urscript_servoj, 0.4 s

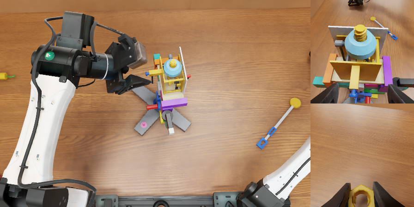R joints -44 150 114 -16 -48 -40, 521 -581 44, 83 23 -51, 26 -96 -1, 25. L joints -10 90 94 -66 52 56, 314 57 328, 14 -83 -55, -99 -16 0, 54. Camera 21 36 913, 34 -1 -94, -2 -100 0
servoj([-0.7758, 2.6149, 1.9918, -0.2724, -0.8321, -0.6916]) # right
rq_move(188) # right
servoj([-0.1800, 1.5658, 1.6451, -1.1599, 0.9098, 0.9784]) # left
rq_move(113) # left

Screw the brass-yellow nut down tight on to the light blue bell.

servoj([-0.7717, 2.5736, 1.9666, -0.3062, -0.8540, -0.7284]) # right
rq_move(255) # right
rq_move(115) # left
